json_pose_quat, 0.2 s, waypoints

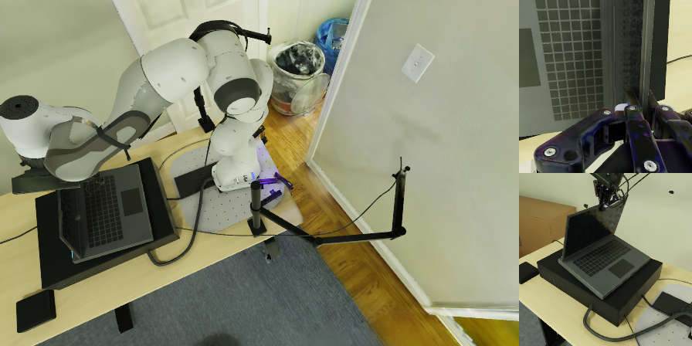R 597 -3 269, 36 -4 -93, 93 -10 36, 8. Camera 169 540 1018, -18 -40 -90, -91 41 0
{"arm": {"position": [0.597, -0.003, 0.269], "rotation": [0.135, 0.732, 0.657, 0.123], "gripper": 0.008}}

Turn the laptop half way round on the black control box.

{"arm": {"position": [0.598, -0.004, 0.267], "rotation": [0.132, 0.726, 0.663, 0.123], "gripper": 0.000}}
